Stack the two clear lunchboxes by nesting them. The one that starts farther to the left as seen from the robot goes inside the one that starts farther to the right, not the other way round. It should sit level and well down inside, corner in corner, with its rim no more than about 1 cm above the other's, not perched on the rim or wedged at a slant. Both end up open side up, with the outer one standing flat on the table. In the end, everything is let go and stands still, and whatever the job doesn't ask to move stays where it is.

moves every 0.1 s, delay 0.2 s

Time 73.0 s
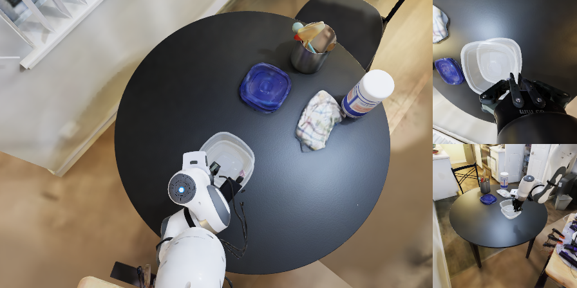C574 R495774298517596524439529426014e481628209

R505492492500497498490
R502492494500497499490
R501492494500497499490
R501492495
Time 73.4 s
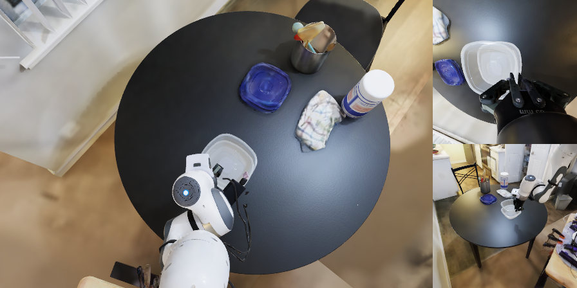C574 R497775297517596524440529425014e482628209

R502491495500498498490
R502492495
R501494496
R501497497
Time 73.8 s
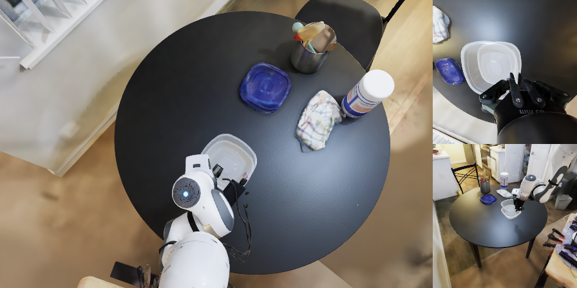C574 R497774296517595524441530425014e481627208

hold
hold
R501502501
R500502501
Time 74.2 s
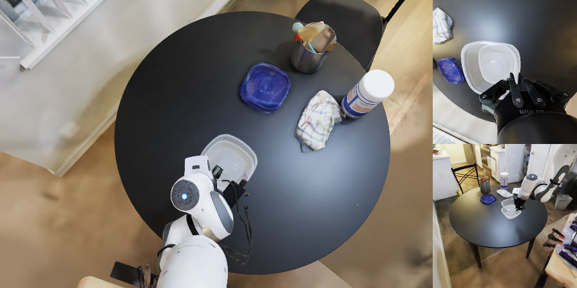C574 R497772295518595524442530424014e480626206

R500502502
R499502502
R499502502
R500502502
R500502502
R500502502
R500501502
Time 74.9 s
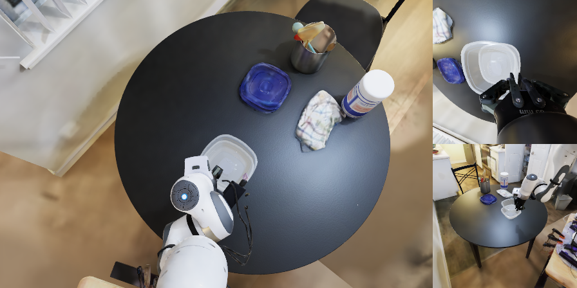C574 R497772295518595524442530424014e480626206

R500501502
R501501502
R501501502
R501501502
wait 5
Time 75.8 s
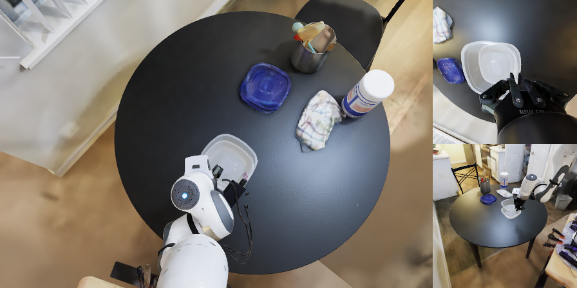C574 R498772296518595524442530424014e481627207

hold
R499505498500499500490
R500510498500498500490
R500520497500496500490
R500529497501495501490
R499532500501496501490
R498534502502497502490
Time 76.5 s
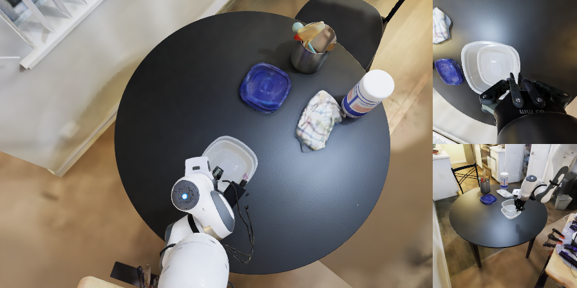C574 R498775294519595523444530423014e481628209

R496527504502497502490
R496520506502498502490
R496512506502498502490
R496506505502498502490
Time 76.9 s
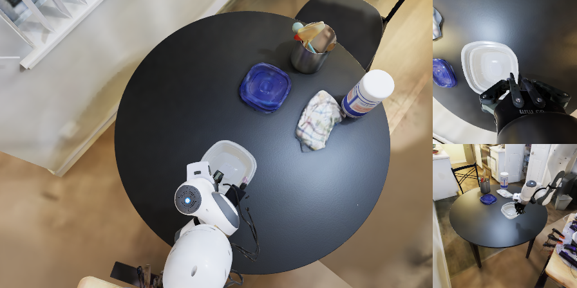C574 R499784293518595523445530422014e481633215

R497502504502498502535
R497500503502499502535
R497500502502499502534
R496500502502499502524
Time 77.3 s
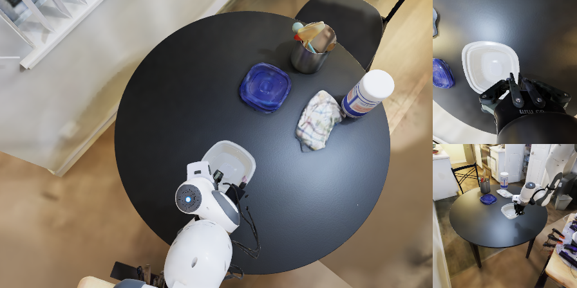C574 R499787294518596523445530422020e481635217

R497501501502499501515
R497501500501499501505
hold
hold
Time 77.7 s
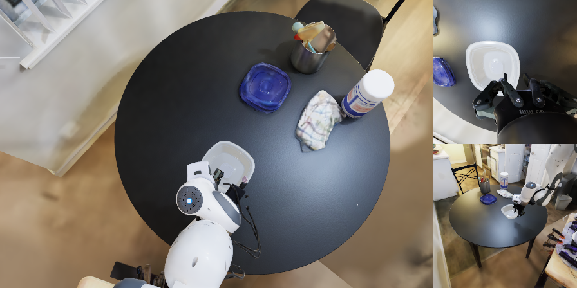C574 R498787294517595525446530422049e481635217

hold
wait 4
R500505500497500501500
R500511501495500503500
R502522501490501506512
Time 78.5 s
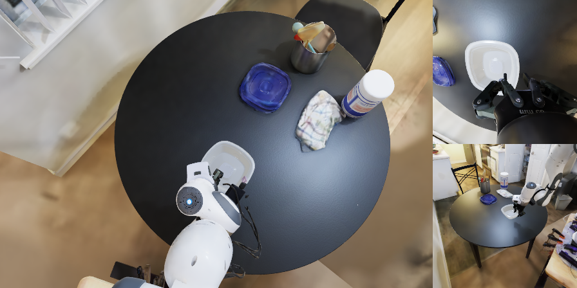C574 R498787294516595525446530422049e482636218

R504532500486501509512
R504537500484501511516
R502539501483501512507
R500534502486500511509
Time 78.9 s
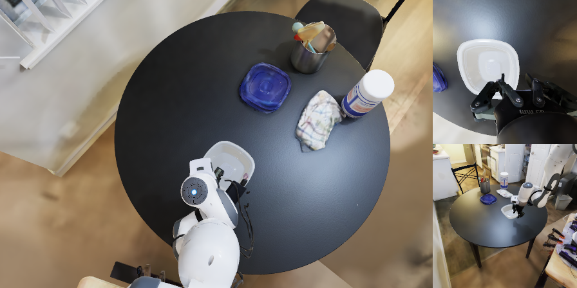C574 R498792295512598517443521420061e488639218

R498529503488500509500
R497521502492499507500
R497514501494499505500
R497507500496499503500
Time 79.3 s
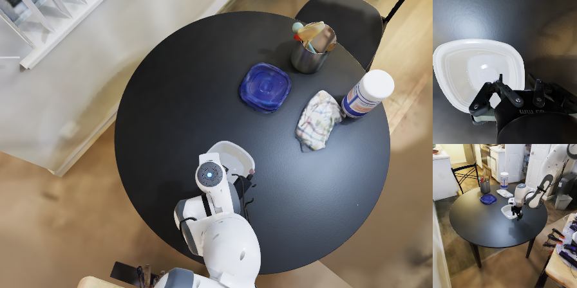C574 R499801295503600505441506420071e499647220

R497505497496499502500
R496496495497499502500
R496487495497499502500
R497468494497499502508
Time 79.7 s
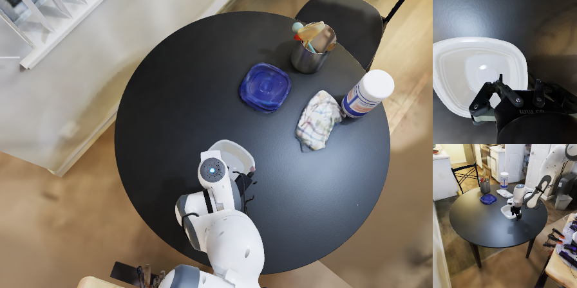C574 R499802296502600504441504419071e500649220

R498450493496499502508
R500434491496499501511
R501425487496499500505
R499428482496499500508
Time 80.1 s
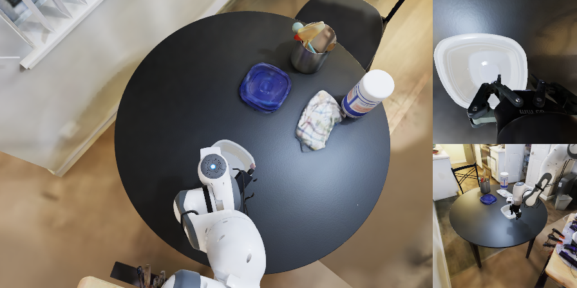C574 R498796299500600504440503420080e500646218

R498435479496498500500
R497456477496498500500
R497475478496498500500
R496490479496498501500
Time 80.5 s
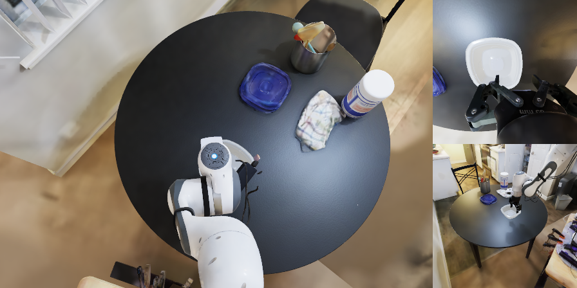C574 R499777301501600504440504420088e497636210

R496496481496498502500
R496497483497499502500
R497496485497499502500
R498495488
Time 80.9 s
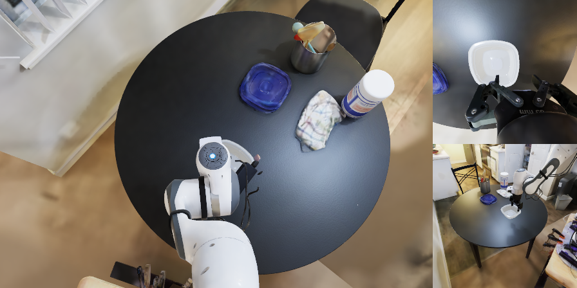C574 R499774299501600503440503420088e495633207

R499495492
R499496495
R499498498
hold
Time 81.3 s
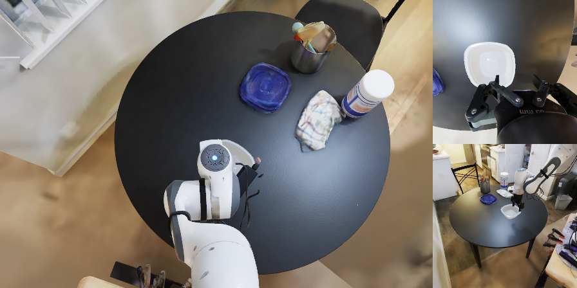C574 R498773295500600501441500419088e495632206

hold
R501501502
R501501502
R501501502
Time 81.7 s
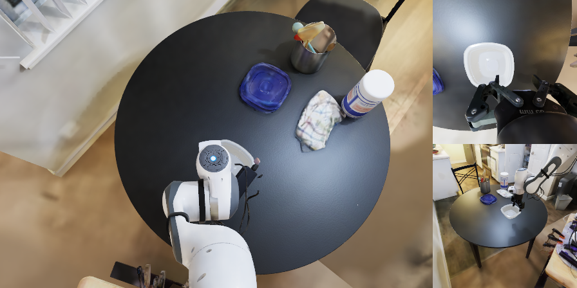C574 R498772295500600501441500419088e494631205

R501501502
R500501502
R500501502
R500501502
R500501502
R500501502
R500501502
R500501502
R500501502
R500501502
R500501502
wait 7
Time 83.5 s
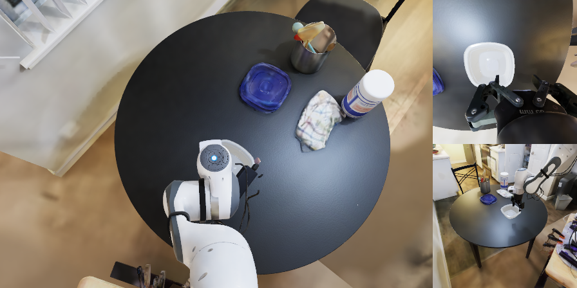C574 R498772295500600501441500419088e494631205

hold
hold
hold
hold
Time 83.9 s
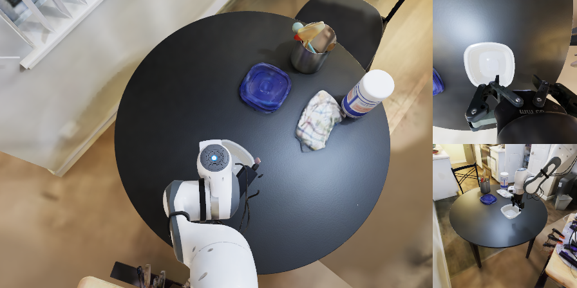C574 R498772295500600501441500419088e494631206

done
